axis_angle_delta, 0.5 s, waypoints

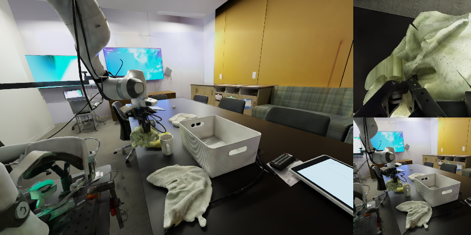R 393 351 142, 1 1 -100, -16 99 0, 47. Camera 309 -341 445, 36 88 -30, 92 -39 -5

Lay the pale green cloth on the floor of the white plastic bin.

position: 2.9 -2.3 14.6; rotation: -0.10 0.26 -0.96 3.8; gripper: 0.8
